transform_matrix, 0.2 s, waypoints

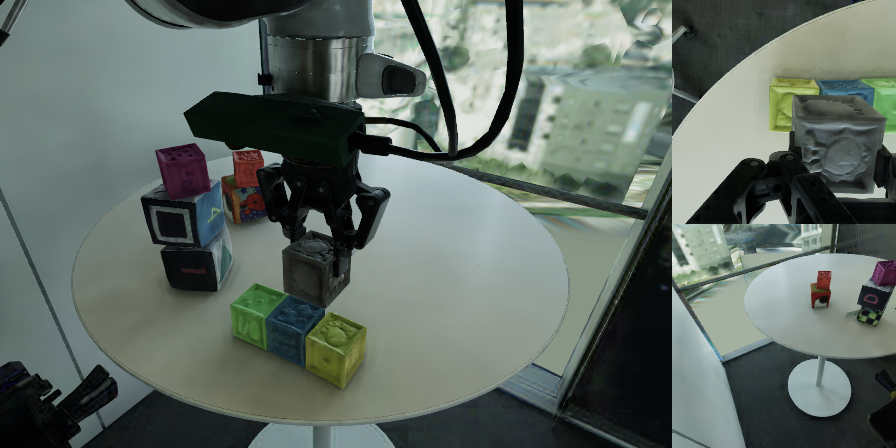R 435 -204 151, -3 -2 -100, -9 100 -2, 50. Camera 160 -412 389, 72 49 -49, 58 -82 3
matrix: -0.995 -0.095 -0.029 0.435 -0.094 0.995 -0.023 -0.204 0.031 -0.020 -0.999 0.151; gripper: 0.050

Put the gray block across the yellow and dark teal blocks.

matrix: -0.995 -0.104 -0.002 0.437 -0.104 0.995 -0.004 -0.204 0.002 -0.004 -1.000 0.125; gripper: 0.009
